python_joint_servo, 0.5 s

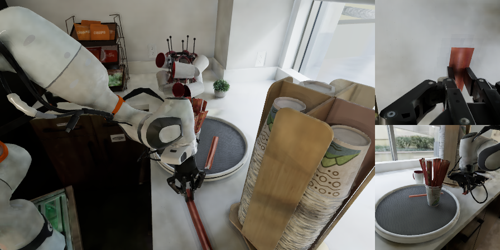R joints -26 4 14 -136 -29 137 112, 474 -153 41, -8 -31 -95, 98 -22 -1, 16. Camera 251 -504 633, 43 70 -57, 85 -53 0
arm.servo_j([-0.447, 0.062, 0.246, -2.375, -0.506, 2.384, 1.963])
arm.gripper.move(0.016)

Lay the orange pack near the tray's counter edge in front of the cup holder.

arm.servo_j([-0.441, 0.156, 0.232, -2.305, -0.580, 2.390, 2.005])
arm.gripper.move(0.000)
